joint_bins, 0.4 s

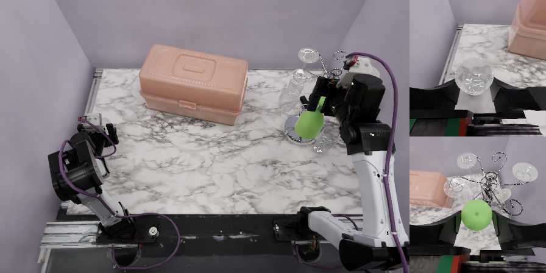R joints -1 60 77 -41 7 3, 313 -321 352, 91 -13 -40, -14 -99 -1, 75. L joints 27 98 23 62 24 4, 380 426 74, 98 4 -22, 4 -100 1, 68. Camera -164 56 955, 50 -2 -87, -2 -100 2

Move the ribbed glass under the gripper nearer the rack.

128 128 128 128 128 128 97 128 128 128 128 128 128 76
